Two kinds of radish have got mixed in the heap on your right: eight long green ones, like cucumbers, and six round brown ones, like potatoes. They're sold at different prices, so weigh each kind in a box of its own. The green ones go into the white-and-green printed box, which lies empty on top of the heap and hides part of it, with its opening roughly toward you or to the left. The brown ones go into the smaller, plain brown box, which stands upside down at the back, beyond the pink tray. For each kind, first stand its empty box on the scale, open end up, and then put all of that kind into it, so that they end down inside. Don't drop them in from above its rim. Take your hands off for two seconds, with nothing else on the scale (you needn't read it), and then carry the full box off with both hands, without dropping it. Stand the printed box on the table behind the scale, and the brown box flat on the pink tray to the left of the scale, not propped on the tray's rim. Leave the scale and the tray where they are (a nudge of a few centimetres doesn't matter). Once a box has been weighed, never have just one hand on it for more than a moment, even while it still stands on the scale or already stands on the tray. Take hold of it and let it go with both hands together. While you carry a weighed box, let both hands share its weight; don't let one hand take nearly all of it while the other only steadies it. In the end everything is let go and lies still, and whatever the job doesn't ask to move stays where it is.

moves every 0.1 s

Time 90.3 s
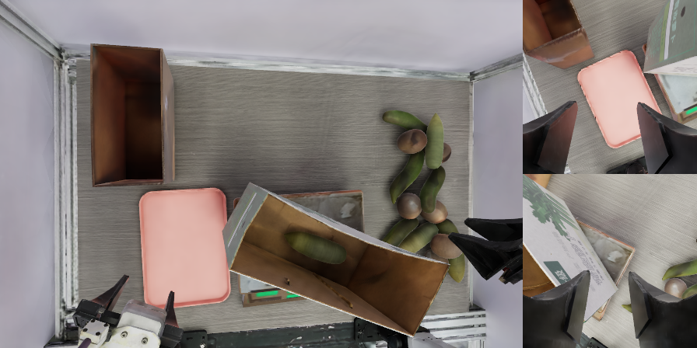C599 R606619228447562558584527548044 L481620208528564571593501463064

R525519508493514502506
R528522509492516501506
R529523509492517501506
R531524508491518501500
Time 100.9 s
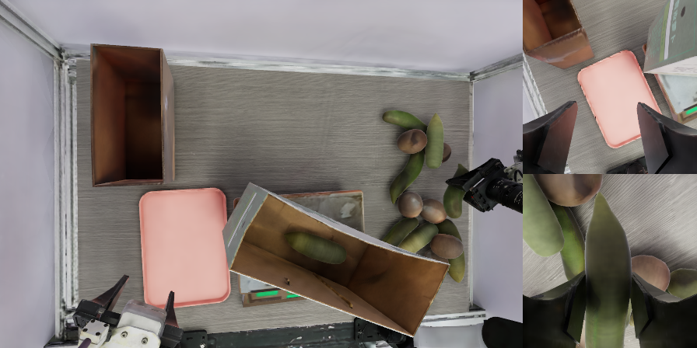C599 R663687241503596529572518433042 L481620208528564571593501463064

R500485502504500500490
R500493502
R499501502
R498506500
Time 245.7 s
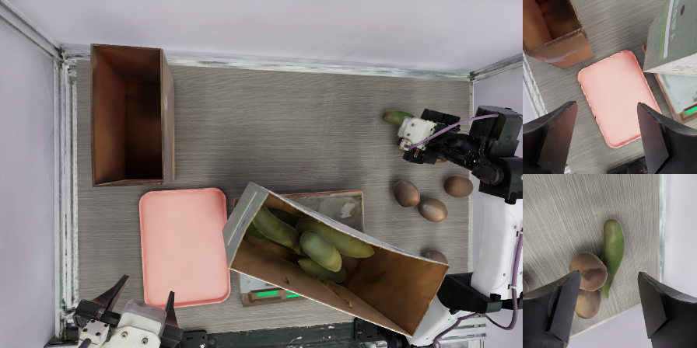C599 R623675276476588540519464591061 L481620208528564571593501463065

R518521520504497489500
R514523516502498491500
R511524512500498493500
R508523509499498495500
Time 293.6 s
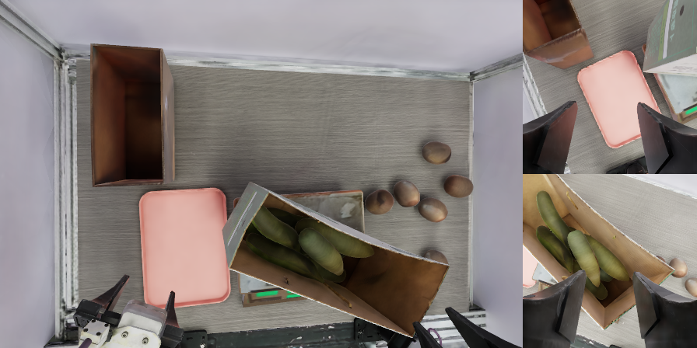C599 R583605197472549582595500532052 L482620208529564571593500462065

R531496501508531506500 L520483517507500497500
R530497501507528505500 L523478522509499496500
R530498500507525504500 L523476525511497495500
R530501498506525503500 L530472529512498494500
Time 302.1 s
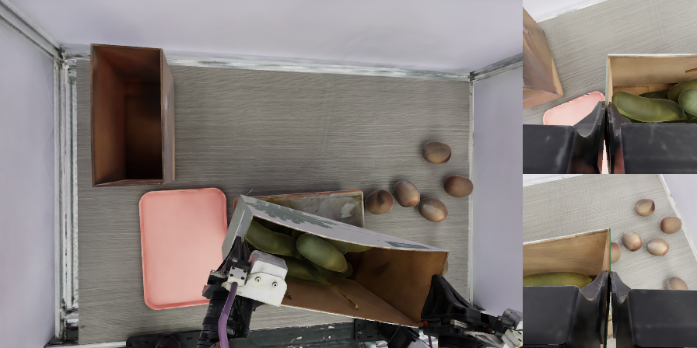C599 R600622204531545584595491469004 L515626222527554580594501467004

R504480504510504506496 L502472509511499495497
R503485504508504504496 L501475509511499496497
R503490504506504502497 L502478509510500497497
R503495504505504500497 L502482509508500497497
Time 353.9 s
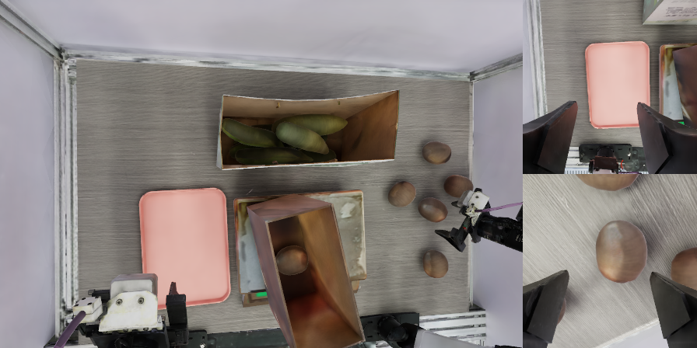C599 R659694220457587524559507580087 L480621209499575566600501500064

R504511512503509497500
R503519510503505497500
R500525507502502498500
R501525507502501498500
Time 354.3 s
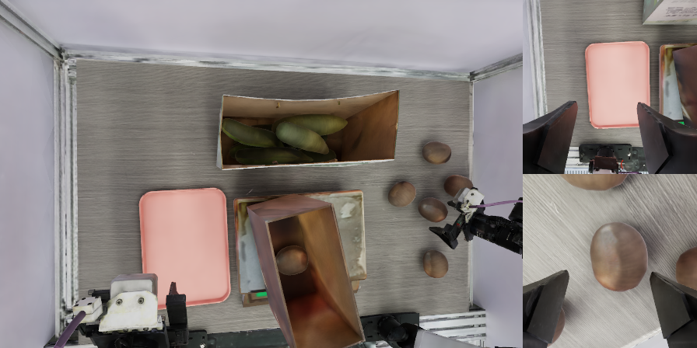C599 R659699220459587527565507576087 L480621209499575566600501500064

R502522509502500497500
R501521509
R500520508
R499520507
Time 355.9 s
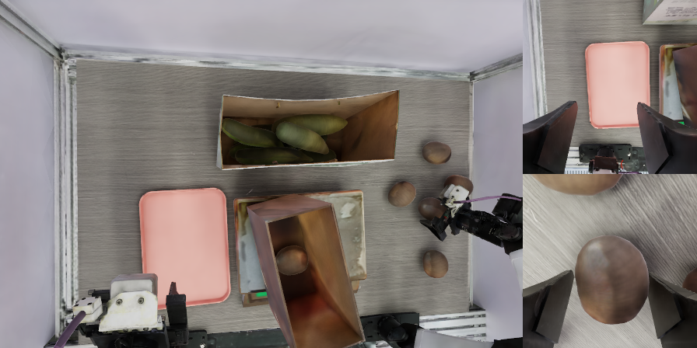C599 R659709223460587528564505576077 L480621209499575566600501500065

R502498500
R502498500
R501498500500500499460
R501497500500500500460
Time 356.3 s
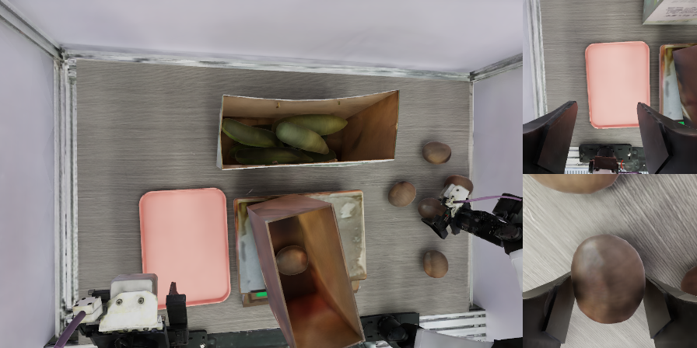C599 R659709223461587529564504576065 L480621209499575566600501500065

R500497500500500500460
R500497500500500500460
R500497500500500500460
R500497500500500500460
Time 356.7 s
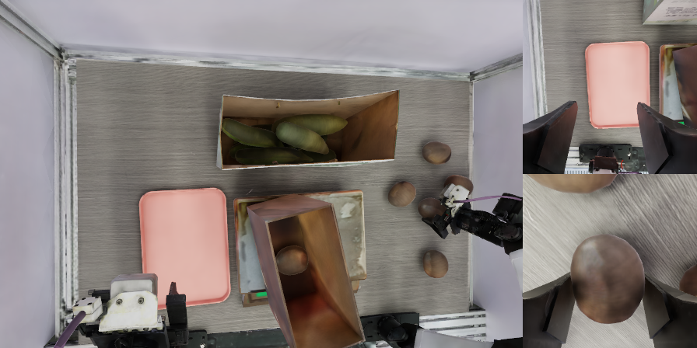C599 R659709223461588529564503576064 L480621209499575566600501500065

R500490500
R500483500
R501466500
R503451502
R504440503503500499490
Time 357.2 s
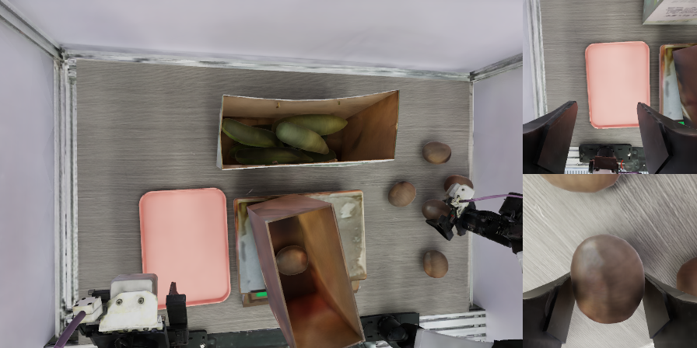C599 R660702223461588527564506576064 L480621209499575566600501500065

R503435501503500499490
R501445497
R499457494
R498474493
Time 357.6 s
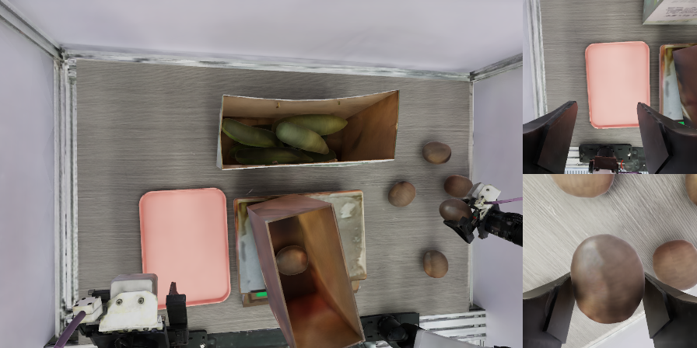C599 R660688224462588528564504576064 L480621209499575566600501500065

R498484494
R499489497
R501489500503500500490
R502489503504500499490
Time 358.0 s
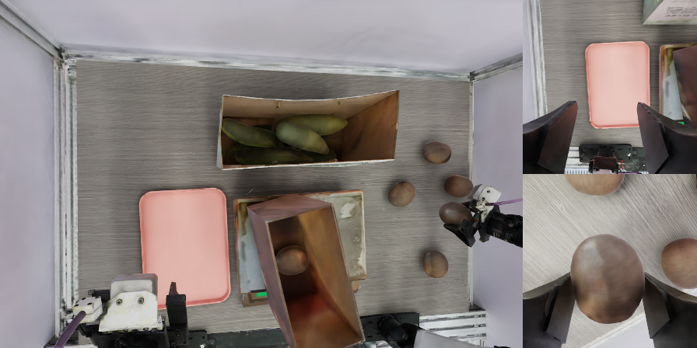C599 R659687222460588526564507576065 L480621209499575566600501500065

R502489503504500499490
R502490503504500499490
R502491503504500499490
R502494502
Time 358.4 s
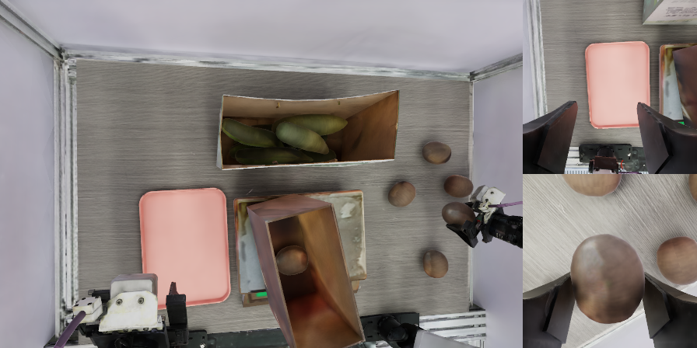C599 R660685222461588528564504576065 L480621209499575566600501500065

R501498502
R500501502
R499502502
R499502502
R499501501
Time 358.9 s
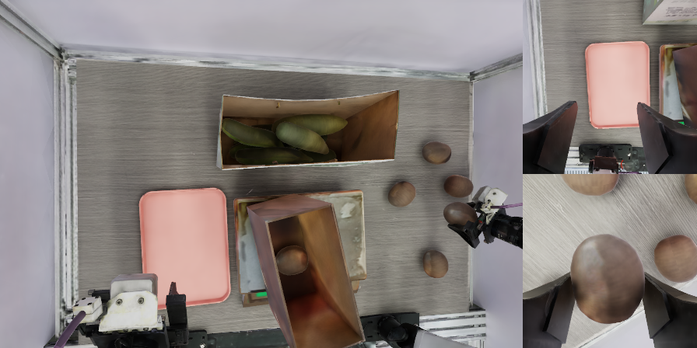C599 R660684222462588529565503576065 L480621209499575566600501500065

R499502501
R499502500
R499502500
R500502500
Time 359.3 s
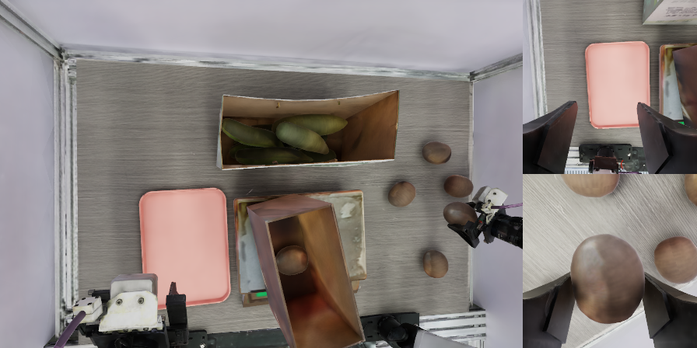C599 R660684223461587529564503576065 L480621209499575566600501500065

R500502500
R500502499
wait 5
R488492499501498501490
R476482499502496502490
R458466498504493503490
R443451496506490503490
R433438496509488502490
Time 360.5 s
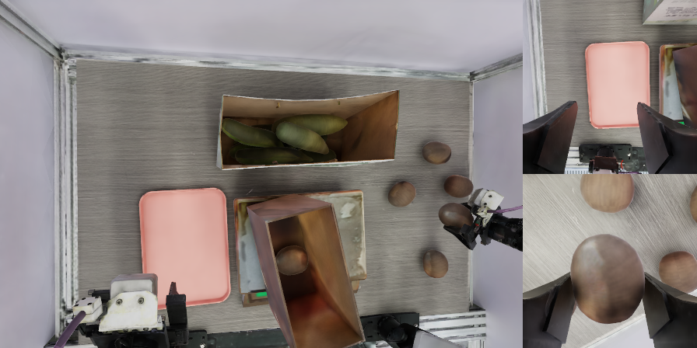C599 R651678223458586528558502581065 L480621209499575566600501500065

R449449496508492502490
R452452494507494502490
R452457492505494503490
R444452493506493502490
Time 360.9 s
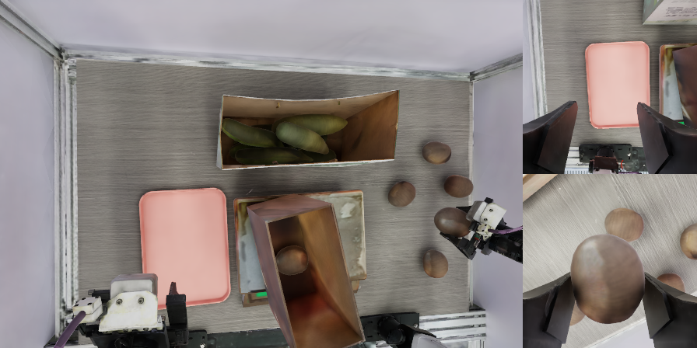C599 R636664222454583530550496587065 L480621209499575566600501500065

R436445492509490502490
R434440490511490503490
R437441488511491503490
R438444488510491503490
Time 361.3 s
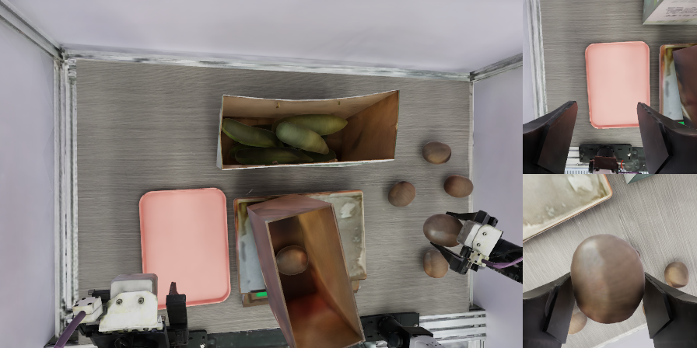C599 R617647221449579533537486592065 L480621209499575566600501500065

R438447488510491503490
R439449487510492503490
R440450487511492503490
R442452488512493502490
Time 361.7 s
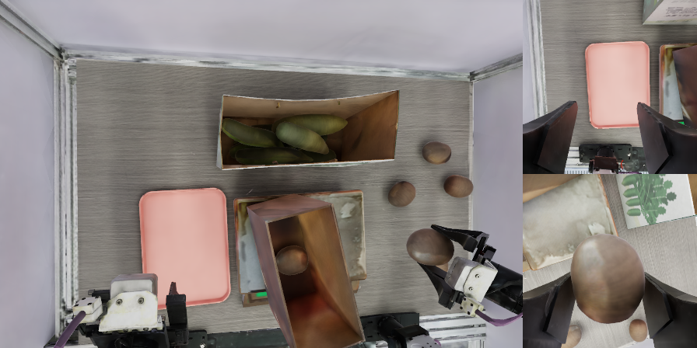C599 R596631216440573533524477594065 L480621209499575566600501500065

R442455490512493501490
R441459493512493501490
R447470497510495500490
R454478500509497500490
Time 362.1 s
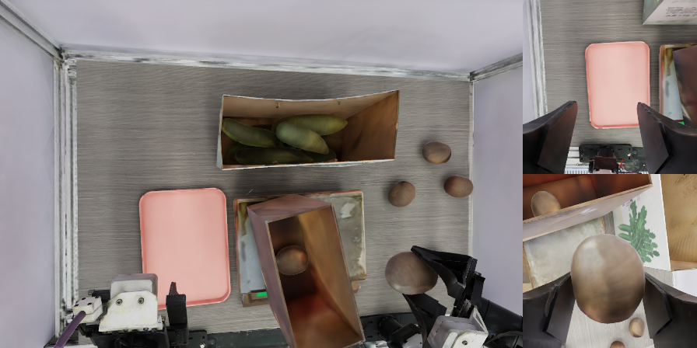C599 R577618211433567532510466593065 L480621209499575566600501500065

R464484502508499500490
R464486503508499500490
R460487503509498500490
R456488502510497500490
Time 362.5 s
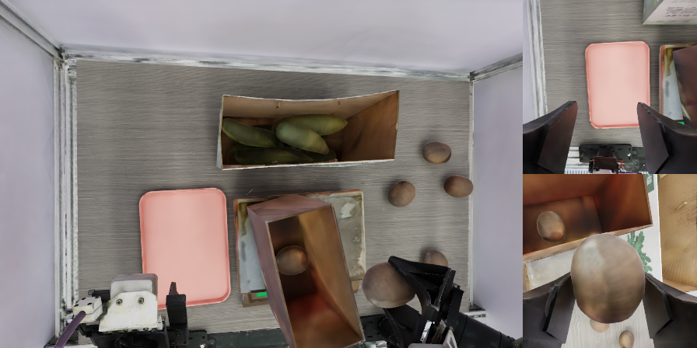C599 R565615208431566530503460592065 L480621209499575566600501500065

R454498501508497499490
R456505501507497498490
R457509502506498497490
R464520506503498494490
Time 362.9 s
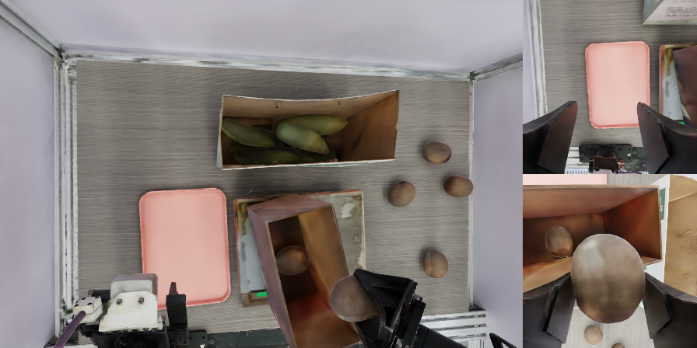C599 R553618203432569524491459591065 L480621209499575566600501500065

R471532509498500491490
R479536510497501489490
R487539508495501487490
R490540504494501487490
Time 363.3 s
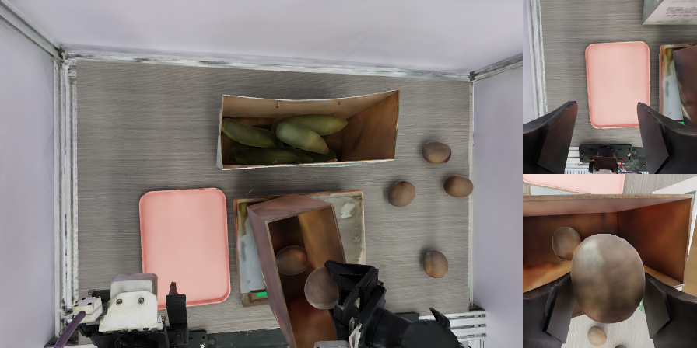C599 R548629204439577517485468593065 L480621209499575566600501500065

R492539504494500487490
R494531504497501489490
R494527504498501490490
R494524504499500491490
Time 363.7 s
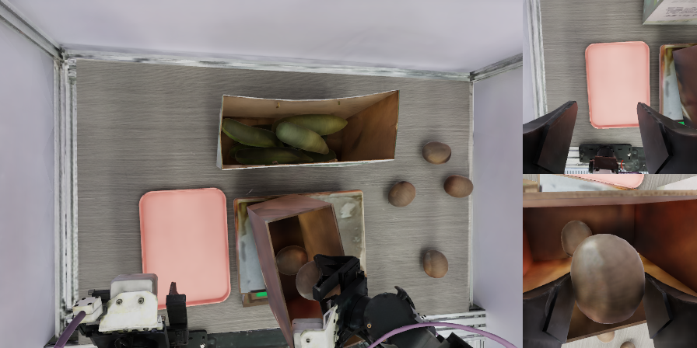C599 R547637203447584510482477595065 L480621209499575566600501500065

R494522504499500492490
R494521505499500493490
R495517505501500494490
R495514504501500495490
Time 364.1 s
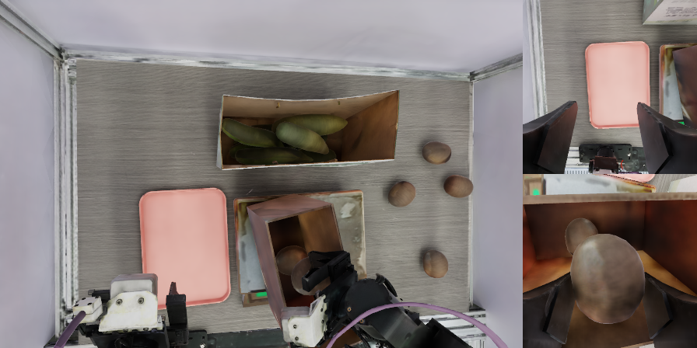C599 R546642204451587506480482596065 L480621209499575566600501500065

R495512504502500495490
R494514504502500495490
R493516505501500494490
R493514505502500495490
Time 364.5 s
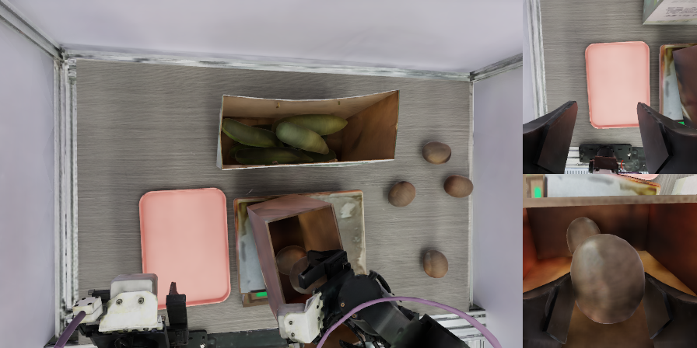C599 R546645203453588504479484597065 L480621209499575566600501500065

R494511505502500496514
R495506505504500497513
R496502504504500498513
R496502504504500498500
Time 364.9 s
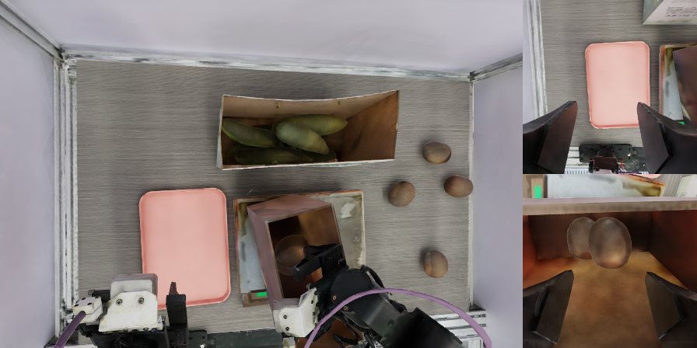C599 R546646204455589503479486597077 L480621209499575566600501500065

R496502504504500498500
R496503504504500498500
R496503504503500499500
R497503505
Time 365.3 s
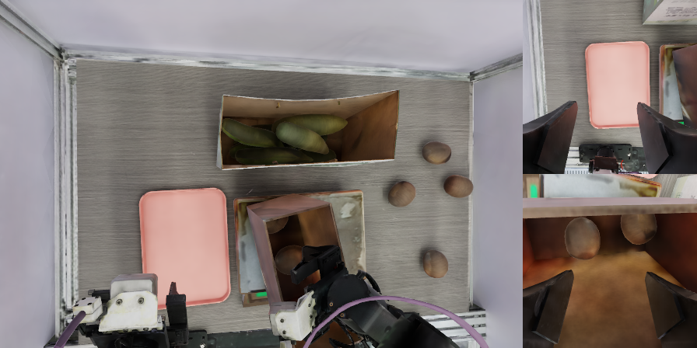C599 R545646204455589506478482596077 L480621209499575566600501500065

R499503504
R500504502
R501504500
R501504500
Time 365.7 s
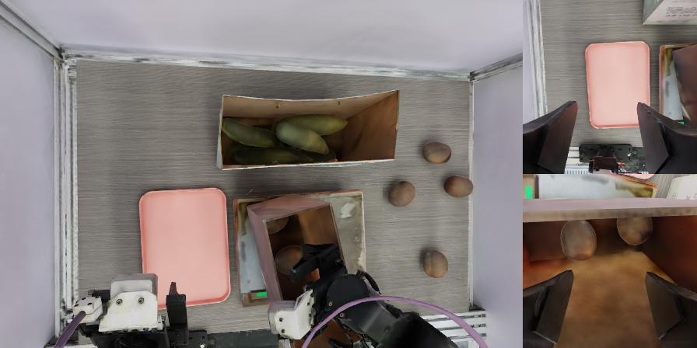C599 R544646205455589507478481596077 L480621209499575566600501500065

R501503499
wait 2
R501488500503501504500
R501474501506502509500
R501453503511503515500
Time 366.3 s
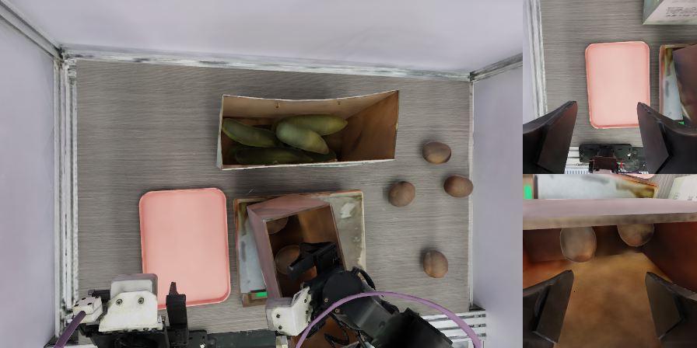C599 R543647205455589508479481596077 L480621209499575566600501500065

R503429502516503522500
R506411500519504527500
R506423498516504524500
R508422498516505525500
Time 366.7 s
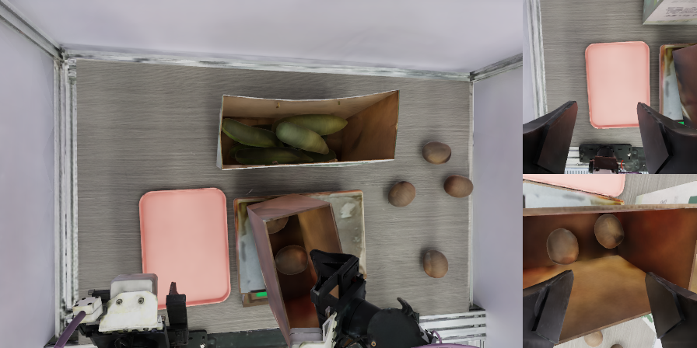C599 R544630206440578520484464592077 L480621209499575566600501500065

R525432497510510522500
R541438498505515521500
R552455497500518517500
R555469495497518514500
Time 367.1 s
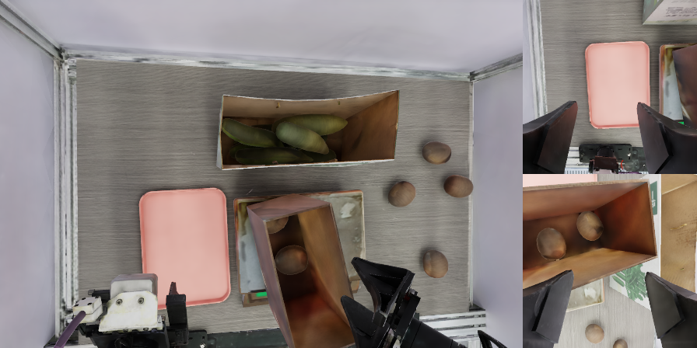C599 R556617206434567533502458591077 L480621209499575566600501500065

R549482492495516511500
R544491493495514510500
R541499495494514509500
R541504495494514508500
